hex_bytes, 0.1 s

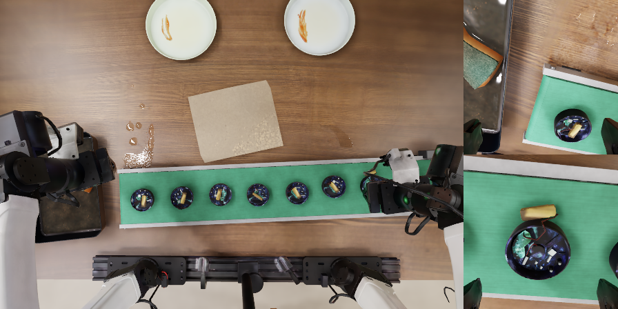R 358 668 -79, 0 100 -1, 99 0 14, 83. L -301 611 -32, 0 100 -1, 95 0 31, 82. Camera 749, 0 100 1, 100 0 0

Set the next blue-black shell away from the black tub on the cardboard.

8297F784D8028058611DA8008008008008008001E4
